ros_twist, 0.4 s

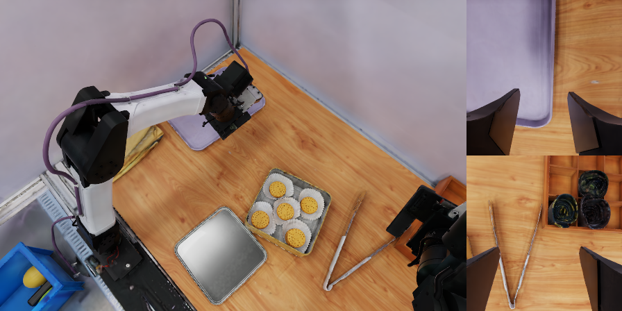R 468 -196 273, 82 -7 -57, 5 -98 19, 86. L 434 327 67, 37 12 -92, -11 -98 -17, 53. Camera 156 2 764, 31 30 -90, 71 -71 0

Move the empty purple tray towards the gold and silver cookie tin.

right_twist: {linear: {x: 0.000, y: 0.000, z: 0.000}, angular: {x: 0.00, y: 0.00, z: 0.00}}
right_gripper: {position: 0.086}
left_twist: {linear: {x: 0.021, y: -0.003, z: -0.050}, angular: {x: 0.01, y: -0.05, z: 0.02}}
left_gripper: {position: 0.034}
